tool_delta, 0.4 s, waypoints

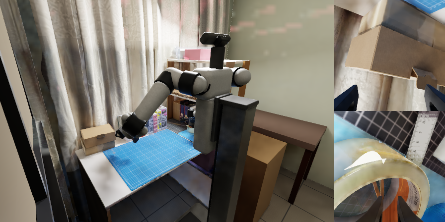R 241 637 1336, 17 87 47, 21 -49 84, 13. L -321 519 987, -70 57 44, -39 21 -90, 61. Camera 679, 0 34 94, 100 0 0

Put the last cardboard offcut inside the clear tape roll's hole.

R501505450501501496501 L500500500500500500499
